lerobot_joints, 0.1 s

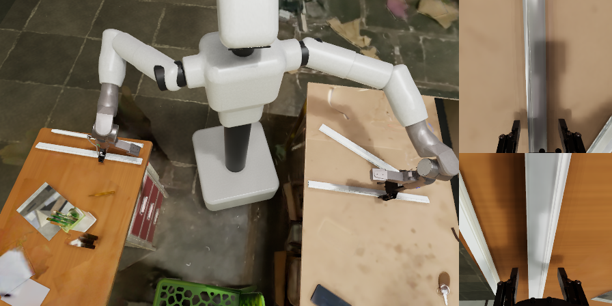R joints -81 37 54 -115 -44 8 67, 9 -617 12, -15 -38 -91, 93 -37 0, 54. L joints -85 57 110 -46 -14 -36 -75, 438 496 51, -10 -16 -98, -94 35 4, 53. Camera 616 -180 1151, -39 9 -92, 22 98 0
{"right_j1.pos": -81.0, "right_j2.pos": 36.5, "right_j3.pos": 53.8, "right_j4.pos": -115.3, "right_j5.pos": -43.9, "right_j6.pos": 8.1, "right_j7.pos": 67.3, "right_grip.pos": 76, "left_j1.pos": -84.9, "left_j2.pos": 57.2, "left_j3.pos": 109.9, "left_j4.pos": -46.0, "left_j5.pos": -14.3, "left_j6.pos": -35.6, "left_j7.pos": -75.5, "left_grip.pos": 75}

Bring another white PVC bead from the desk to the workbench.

{"right_j1.pos": -79.7, "right_j2.pos": 36.4, "right_j3.pos": 52.7, "right_j4.pos": -114.6, "right_j5.pos": -44.5, "right_j6.pos": 7.9, "right_j7.pos": 67.0, "right_grip.pos": 77, "left_j1.pos": -84.9, "left_j2.pos": 57.2, "left_j3.pos": 109.9, "left_j4.pos": -46.0, "left_j5.pos": -14.3, "left_j6.pos": -35.6, "left_j7.pos": -75.5, "left_grip.pos": 77}
